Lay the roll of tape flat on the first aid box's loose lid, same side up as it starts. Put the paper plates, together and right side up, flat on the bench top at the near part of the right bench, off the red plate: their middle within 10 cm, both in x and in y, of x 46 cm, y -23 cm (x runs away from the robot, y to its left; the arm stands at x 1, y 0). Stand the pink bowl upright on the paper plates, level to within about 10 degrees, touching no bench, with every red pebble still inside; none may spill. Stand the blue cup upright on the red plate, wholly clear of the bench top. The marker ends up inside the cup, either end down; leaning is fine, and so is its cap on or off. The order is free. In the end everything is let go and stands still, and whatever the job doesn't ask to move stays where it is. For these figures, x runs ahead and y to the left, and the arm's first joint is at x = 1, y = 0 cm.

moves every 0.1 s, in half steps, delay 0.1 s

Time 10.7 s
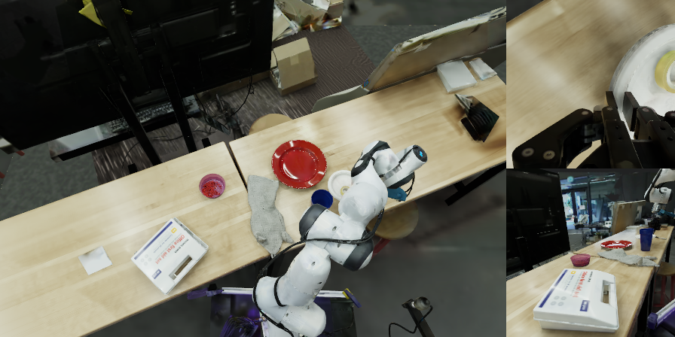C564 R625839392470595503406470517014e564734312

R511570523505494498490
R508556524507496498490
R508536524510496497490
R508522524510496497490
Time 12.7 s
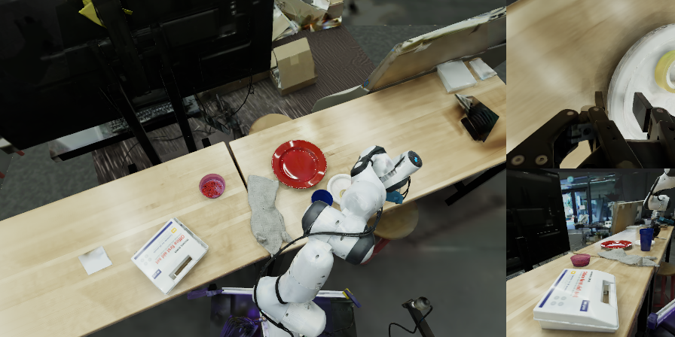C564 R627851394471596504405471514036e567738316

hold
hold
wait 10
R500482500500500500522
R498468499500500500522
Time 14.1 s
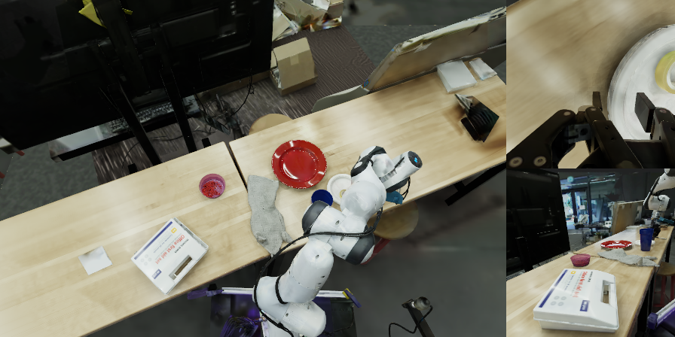C564 R627851394471596505405471514041e567738316

R480452495498492493519
R462442489496482486509
R431454480493466472500
R408470474495452460500
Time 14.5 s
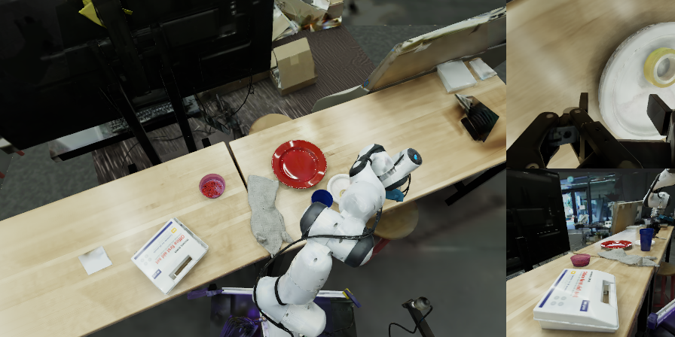C564 R625844394476597503403476508061e563734313

R402500472496450456500
R403524468500452458500
R435544468500468470500
R464552470500482481500
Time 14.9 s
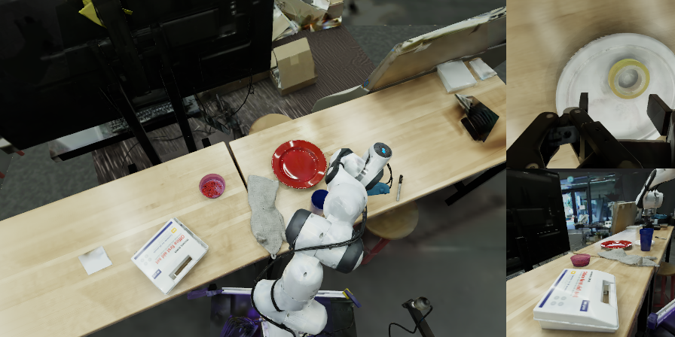C564 R610846393496600500401496483061e554727307

R492546476499492491500
R508538484498498493500
R513522494
R515512499
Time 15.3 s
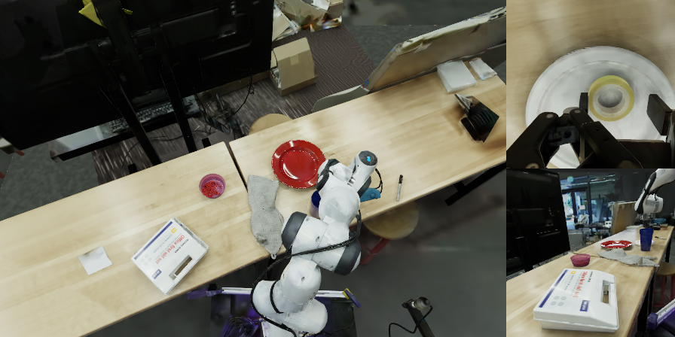C564 R607852390498600501402498481061e551726306

R515506501
R514504503
R514504503
R514504503
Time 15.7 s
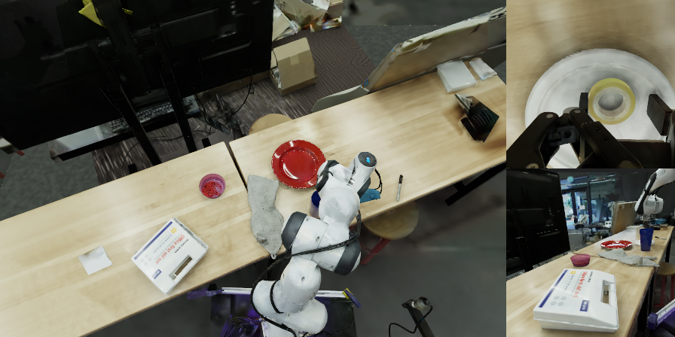C564 R608852390499600501402499480061e552726306

R511504504
R509504505
R506502506
R502502507
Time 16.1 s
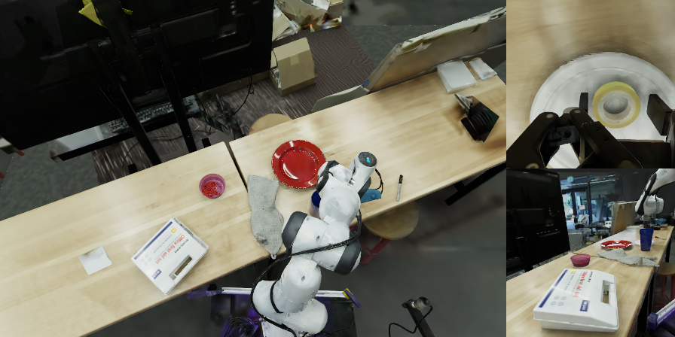C564 R609853390500600500402500480061e552726306

R501500504
hold
hold
hold
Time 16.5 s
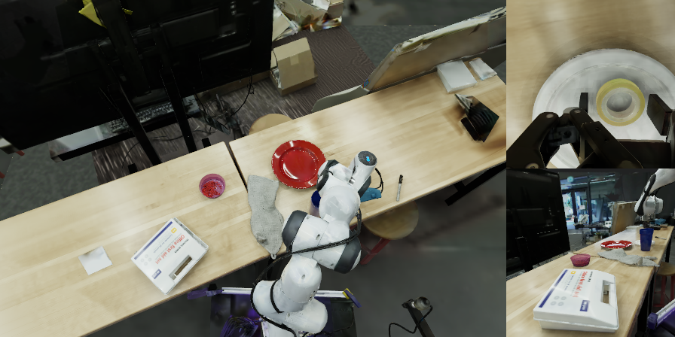C564 R609853391500600500402500480061e552726307

hold
hold
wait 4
R497498497499498502460
R497498497499500502460
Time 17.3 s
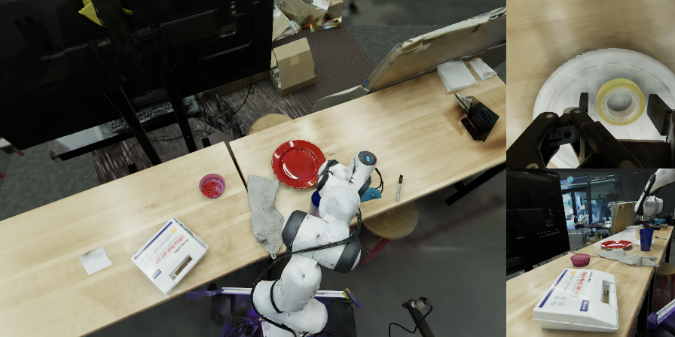C564 R610853391500600500402500481059e552726307

R497498497499498502460
R497498497499498502460
R497498497499500502460
R497498497499500502460
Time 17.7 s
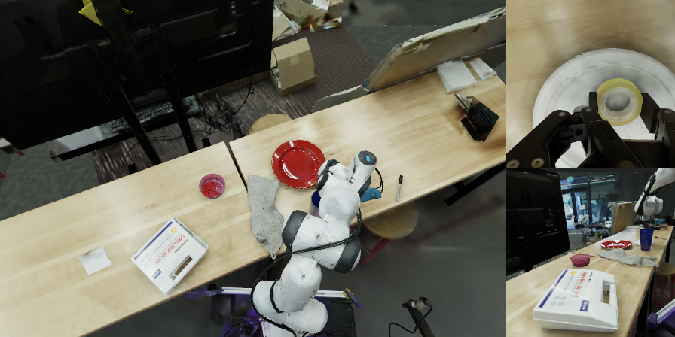C564 R609853391500600500402500481045e552726307

R498498499499500502460
hold
hold
hold
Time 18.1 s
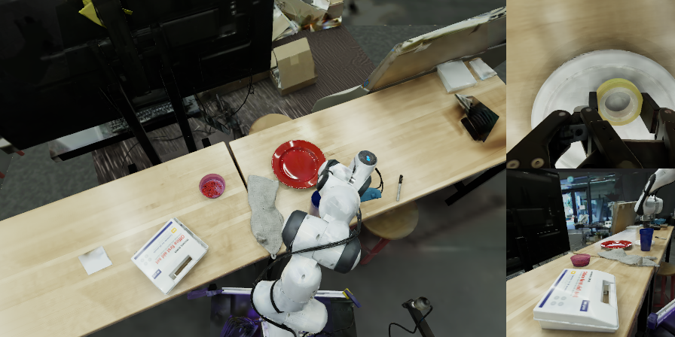C564 R609853390500600499402500481045e552726307

hold
R499484502
R499468502
R500440500
R500420500
R501422498
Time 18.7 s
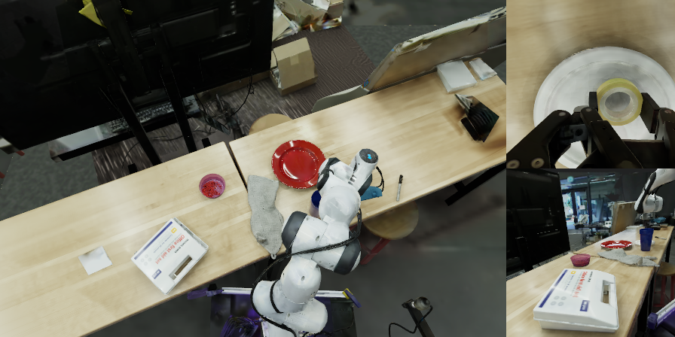C564 R609847391499600499402499481045e551725305

R503434497
R504460495
R505484493
R504498495
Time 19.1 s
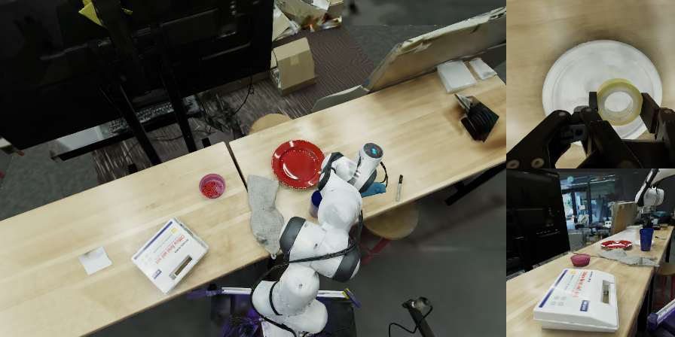C564 R609839391498600500402498480045e550723301

R504502495
R506504496
R506502496
R503502497
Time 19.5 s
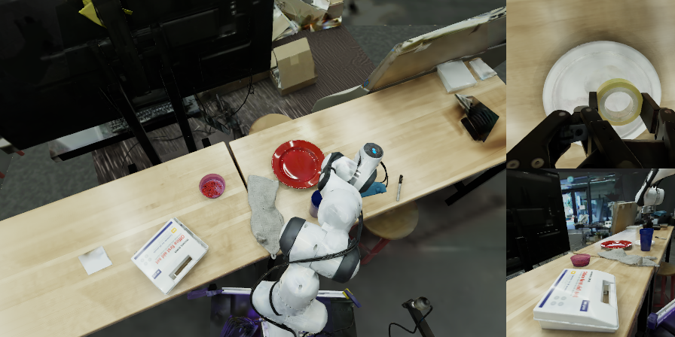C564 R609839391499600500402499480045e550723301

R503502497
hold
hold
hold
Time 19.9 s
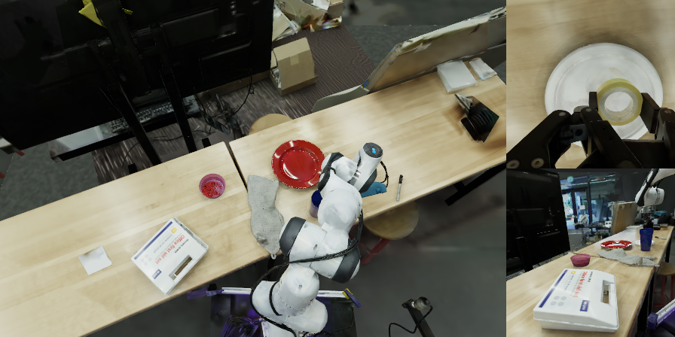C564 R609839390499600499402499480045e550723301

R500484500
R500466500
R494424498
R490382499
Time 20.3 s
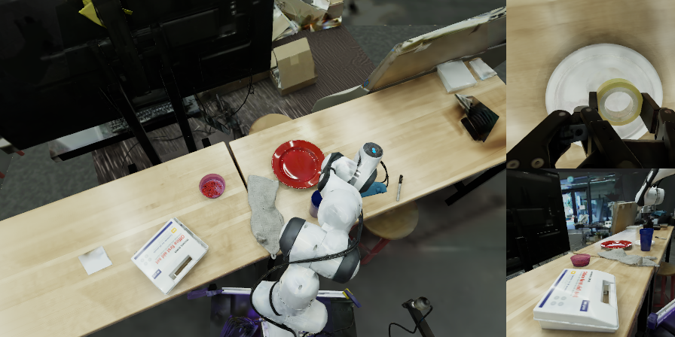C564 R609837390500600499402499481045e549722299

R461354490
R434344483
R388366469
R354392457
